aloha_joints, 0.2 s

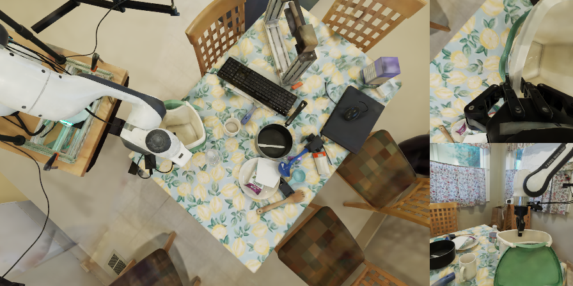R joints -5 21 2 -121 0 140 -27, 565 -19 191, -4 3 -100, -45 89 4, 20. Camera 760 -58 1086, -5 14 -99, 94 33 0
[-0.083, 0.362, 0.041, -2.119, 0.006, 2.450, -0.474, 0.24]

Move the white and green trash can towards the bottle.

[-0.099, 0.356, 0.058, -2.133, 0.034, 2.469, -0.522, 0.00]
